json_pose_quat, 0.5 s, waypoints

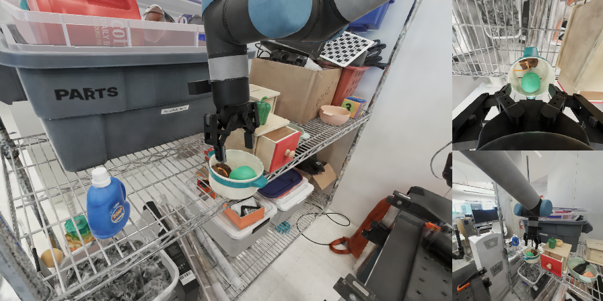R 641 65 94, -26 -2 -97, 8 -100 0, 85. Camera 358 372 345, 61 -60 -51, -66 -75 9
{"arm": {"position": [0.641, 0.065, 0.094], "rotation": [0.007, 0.991, 0.040, -0.131], "gripper": 0.085}}

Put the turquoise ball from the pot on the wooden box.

{"arm": {"position": [0.639, 0.066, 0.091], "rotation": [0.007, 0.990, 0.042, -0.133]}}
